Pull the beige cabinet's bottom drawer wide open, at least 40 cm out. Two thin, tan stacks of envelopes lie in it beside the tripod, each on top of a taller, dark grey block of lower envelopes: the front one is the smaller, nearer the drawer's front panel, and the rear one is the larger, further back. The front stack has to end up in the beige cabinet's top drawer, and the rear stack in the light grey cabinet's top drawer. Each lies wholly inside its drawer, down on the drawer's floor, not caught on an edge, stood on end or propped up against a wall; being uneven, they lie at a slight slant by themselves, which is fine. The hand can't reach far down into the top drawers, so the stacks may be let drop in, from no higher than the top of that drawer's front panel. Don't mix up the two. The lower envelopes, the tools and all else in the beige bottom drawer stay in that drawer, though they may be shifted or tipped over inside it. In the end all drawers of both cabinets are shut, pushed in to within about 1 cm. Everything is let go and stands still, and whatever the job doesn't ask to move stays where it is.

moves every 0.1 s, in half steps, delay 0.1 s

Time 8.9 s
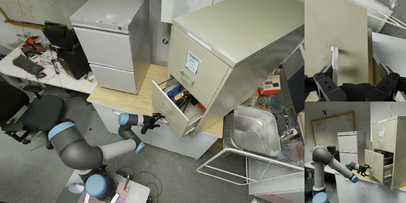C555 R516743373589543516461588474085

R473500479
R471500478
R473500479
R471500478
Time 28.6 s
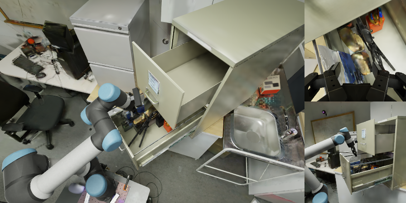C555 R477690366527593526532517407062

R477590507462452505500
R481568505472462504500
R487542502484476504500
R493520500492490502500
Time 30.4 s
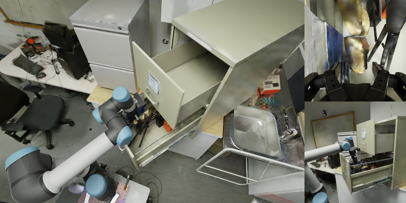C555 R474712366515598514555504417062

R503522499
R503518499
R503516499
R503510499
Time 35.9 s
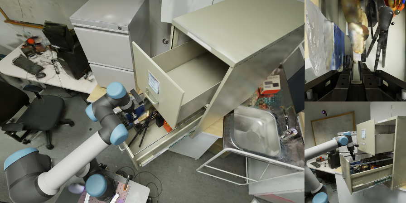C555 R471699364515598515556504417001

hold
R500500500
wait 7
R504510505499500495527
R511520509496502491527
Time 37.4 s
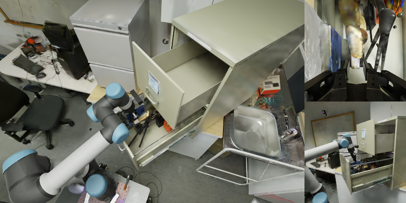C555 R473704366523596513555498417038

R511528509497500493513
R509530508
R509530508
R508530507
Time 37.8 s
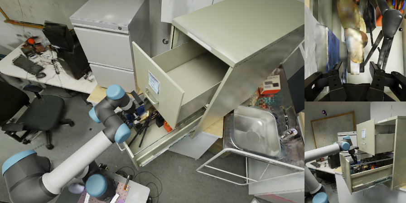C555 R475709367526596511555495417051

R509528505
R509526505
R509522505
R505516503
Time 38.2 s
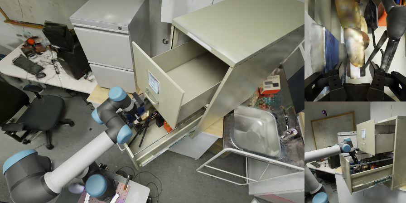C555 R476713368526596511555495417051

R505514503
R505516503
R507518504
R506516501
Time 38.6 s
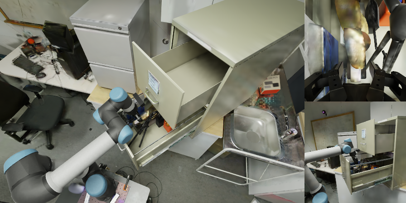C555 R477716368526596511555495417051

R506514501
R506514501
R505512503
R503512502
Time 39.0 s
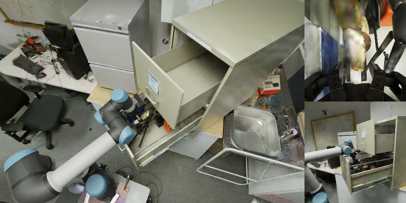C555 R478717369526596511555495417051

R503512502
R503512502
R503510502
R503508502
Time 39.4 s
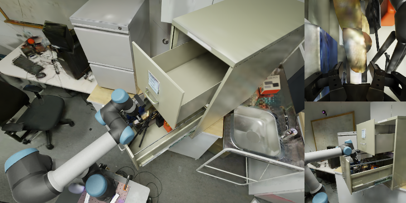C555 R478719369526596511555495417051

R503508502
R502508501
R503510499
R503510499
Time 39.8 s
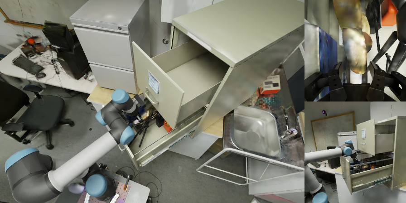C555 R478720369526596511555495417051

R503508502
R502508501
R502508501
R502508501
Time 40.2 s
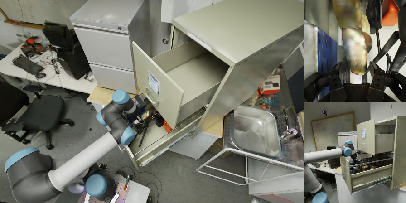C555 R478721369526596511555495417051

R503506502
R502506501
R502506501500500500460
R502504501500500500460
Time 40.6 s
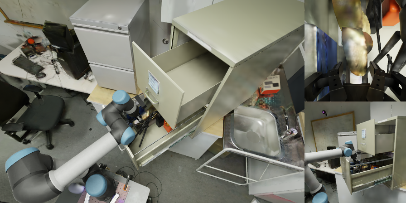C555 R479721369526596511555495417051

R502502501500500500460
R500502500499500502460
R500502500499500502460
R500502500500500500460
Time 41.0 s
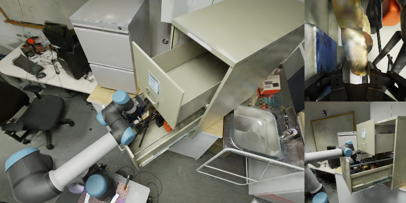C555 R479722369526596511555495417041

hold
hold
hold
hold
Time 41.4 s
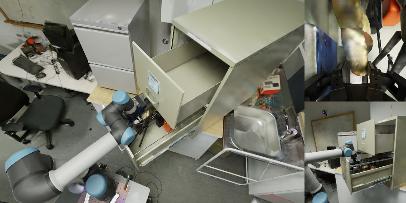C555 R479722369526596512555495417041

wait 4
R500498500
R500494500
R500488500
R499484502499498502490
R497478501
R497474501
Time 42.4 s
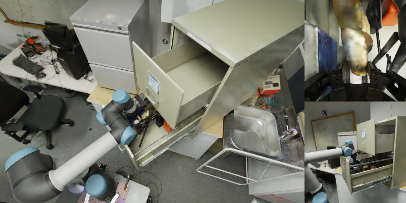C555 R478719369525596511556495417041

R494464499
R490456497
R485440494500498500490
R482430491
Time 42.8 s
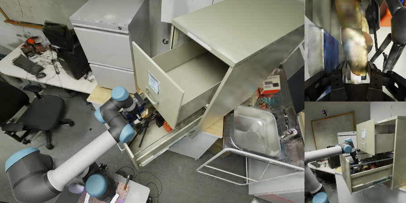C555 R477713369525596511556495417041

R477418488
R473416486
R482442491
R492472498
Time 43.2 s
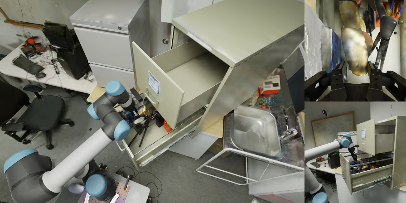C555 R473700366524596511556495418041

R497494501
R498494499
R498494499
hold
hold
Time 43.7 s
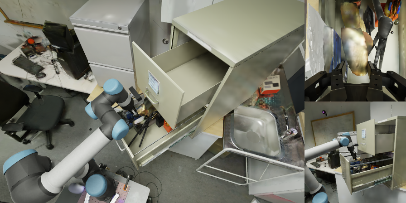C555 R473699366525596511556495418041

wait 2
R487468490501500498490
R476438478
R471402466505502491490
R474390461507502488490
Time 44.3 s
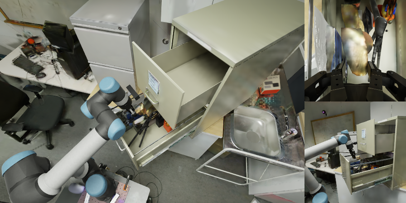C555 R469687362528595513556495417041

R491380457512506479490
R502380457515508474490
R517380456520510470490
R523380458522510467490
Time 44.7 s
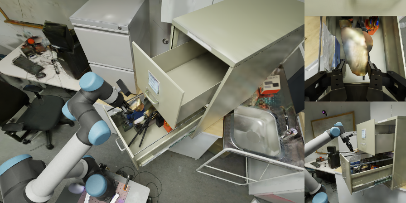C555 R469664355544587521551495414041

R528380456520510466490
R527380458521510464490
R527378458520508466490
R529378459523508465490
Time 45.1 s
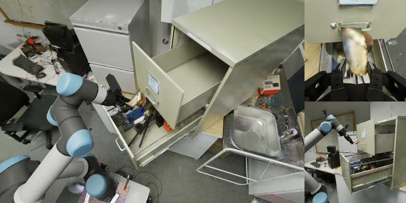C555 R474642347563572529545496411041

R535378465520504466490
R538378471521502468490
R547380484517494471490
R552380491519488472490
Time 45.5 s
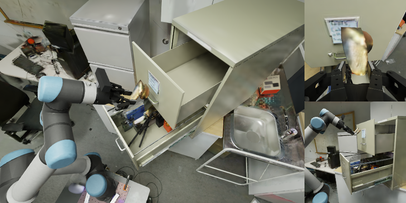C555 R480622343575556536544499410041

R562386505515480474490
R569390513513476478490
R578398525510468480490
R583404533507464484490
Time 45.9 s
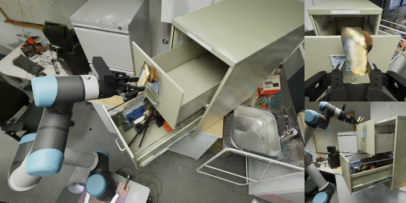C555 R491601345576540552557499418041

R584410539506460485490
R585414541505460487490
R586416540505460487490
R586416540505460487490
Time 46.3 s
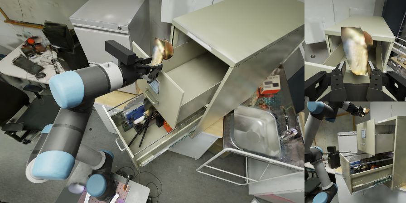C555 R505584353563530572576495436041

R577424534505464487490
R572432531504466489490
R546462516503480495490
R526488506501492498490
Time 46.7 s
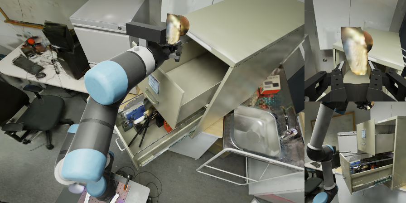C555 R517571359548524584588490453041

R505502499
R504502498
R504502498
R505504499
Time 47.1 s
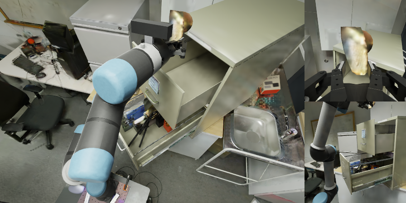C555 R517571358548524584588490453041

hold
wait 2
R517524515495496504490
R551586558480486509490
R579668622463472515490
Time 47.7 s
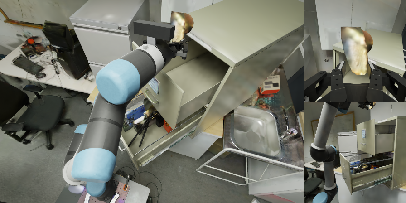C555 R521576362545528585589491455041

R573732671449458516490
R537660622463470511490
R510648613465470507490
R498608582476476505490
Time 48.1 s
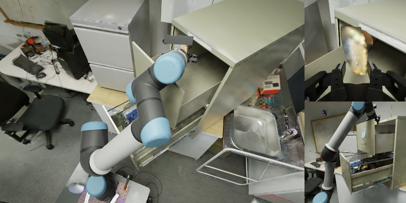C555 R530612388523555581597489480041

R497590568481480505490
R497522517495494501490
hold
hold
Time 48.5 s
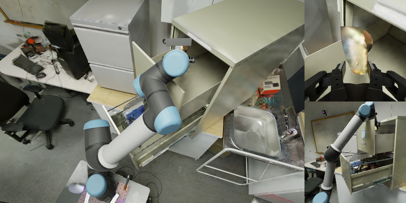C555 R530618393518559579598489486041

hold
hold
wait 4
R500500500500500500527
R500500500500500500527
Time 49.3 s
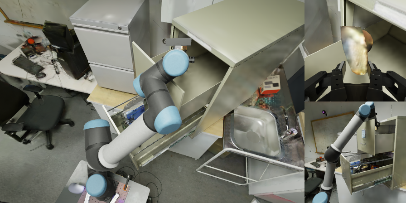C555 R530619393518559579598489486041

R500500500500500500527
R500500500500500500522
R500500500500500500510
hold
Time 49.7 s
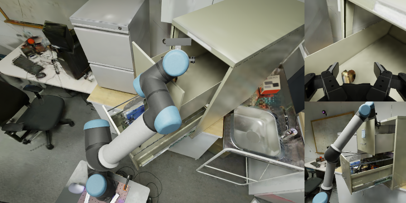C555 R530619393518559579598489486068

hold
hold
hold
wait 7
R512478500508506498482
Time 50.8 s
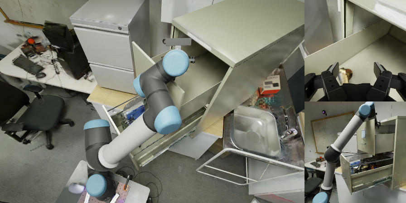C555 R530619393518559579598489486068

R522456499515514495482
R518426485524522491463
R504412470528526489477
R473404444529528487475
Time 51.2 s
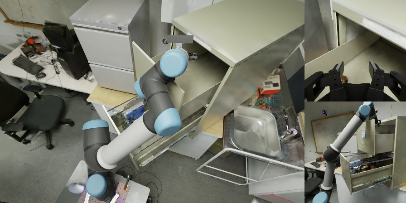C555 R533608392529548583596487474036

R450408431528526484488
R433410418526526483487
R433412418526526483493
R431414417525526485488
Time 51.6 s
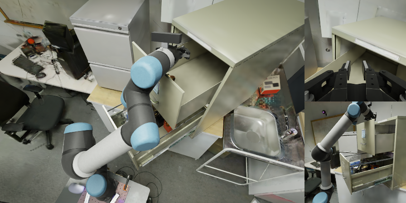C555 R522590377549528583587484454017

R431416417525524485494
R431416417525524485488
R431416417525526485493
R436424424524524487489
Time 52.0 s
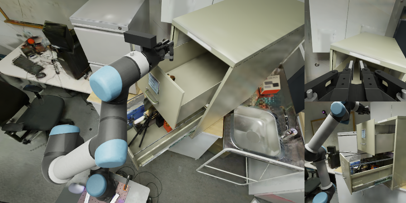C555 R511577364562512578579485440005

R441430430523522486494
R465458458512512491495
R482482483505506496500
R497500498
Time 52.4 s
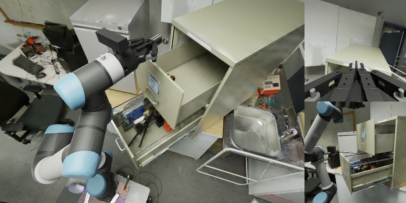C555 R504568355569501572572486432001

hold
hold
R496498500
hold
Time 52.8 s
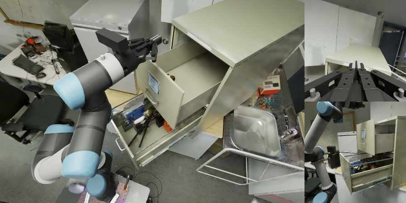C555 R504568355569501572572486432001

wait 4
R504516493500502504499
R512558479497510517499
R519618460492522530499
R518670446488528539499
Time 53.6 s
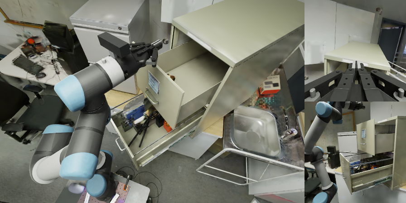C555 R506578352573509568568492428001

R509696438484530542499
R498684445485524540499
R493632461488516528499
R497562482495508513499
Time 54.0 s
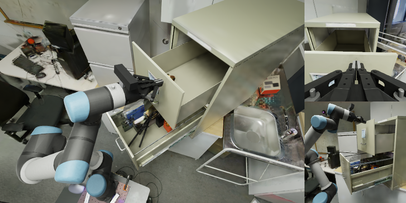C555 R506611342578533554557500418001

R500516496
hold
hold
hold
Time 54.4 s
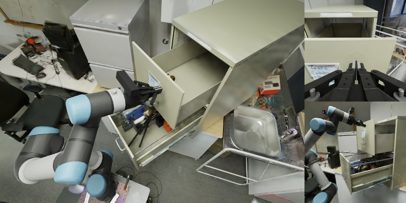C555 R506613342578534553556500417001

R503500502
R507500504
R514500508
R517500510
R514500511
R511498509
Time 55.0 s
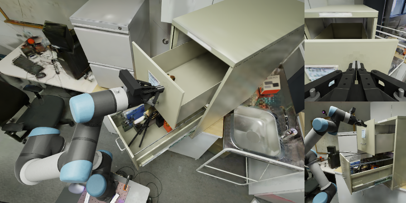C555 R509613343578534553556500417001

R508498507
R509498505
R507498504
R507498504
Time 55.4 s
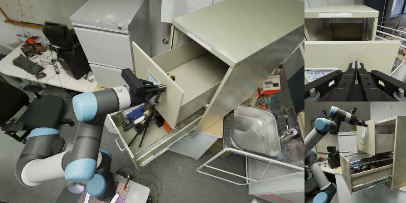C555 R510613344578534553556500417001

R506498506
R508498507
R509498508
R510498506
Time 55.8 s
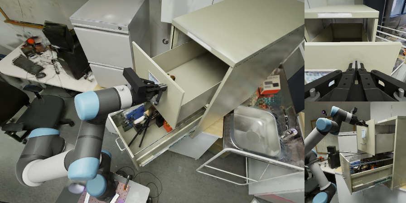C555 R511613345578534552556500417001

R513498510
R514498511
R521500515
R525500517
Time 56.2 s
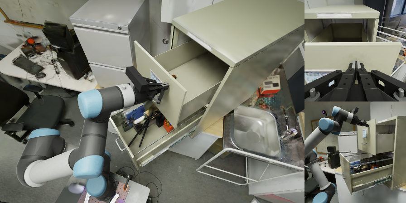C555 R514613347578534552556500417001

R528500519
R530500520
R530500520
R530500520
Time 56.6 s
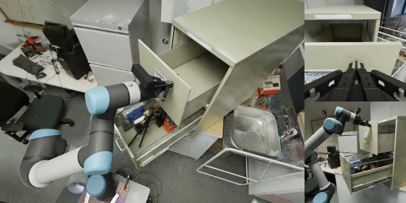C555 R518613350578534552556500417001

R530500520
R530500520
R530500520
R528500519
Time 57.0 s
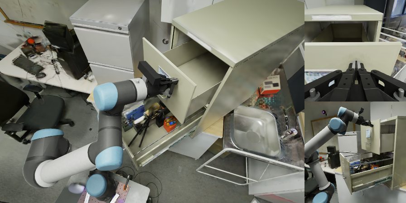C555 R523613353578534552556500417001

R530500520
R530500520
R530500520
R530500520
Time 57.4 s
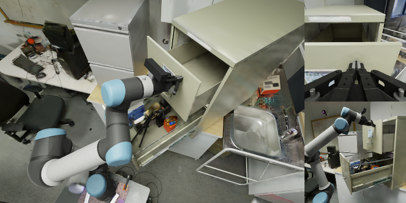C555 R528613357578534552556500417001

R530500520
R530500520
R530500520
R530500520
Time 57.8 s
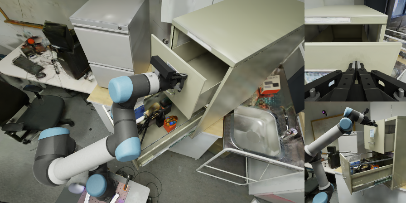C555 R533613360578534553556500417001

R530500520
R530500520
R530500520
R530500520
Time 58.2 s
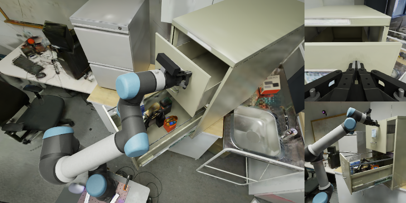C555 R538613363578534553556500417001

R530500520
R530500520
R530500520
R528500519
